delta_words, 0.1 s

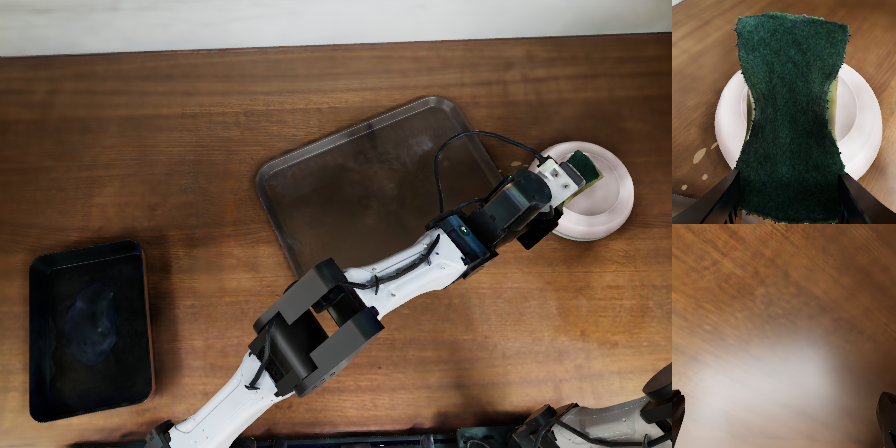R 541 767 187, 8 99 10, 78 -12 61, 93. L 324 802 347, 71 49 51, 59 -1 -81, 43. Camera 916, -1 94 35, 100 1 0

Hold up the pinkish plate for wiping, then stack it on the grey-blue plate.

R right 4 up 6 away 4 tipaway 1 tipright 1 open 1 L right 9 up 1 tipaway 1 close 16
